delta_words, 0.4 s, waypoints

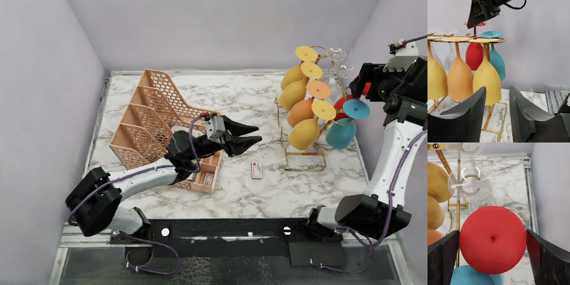R 460 598 530, 2 40 92, 100 -1 -2, 76. L 115 626 374, 91 -37 18, 19 -1 -98, 28. Camera 973, 0 88 48, 100 0 0

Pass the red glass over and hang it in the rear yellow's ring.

R left 21 down 8 away 2 tipaway 0 close 40 L right 0 tipaway 0 open 1
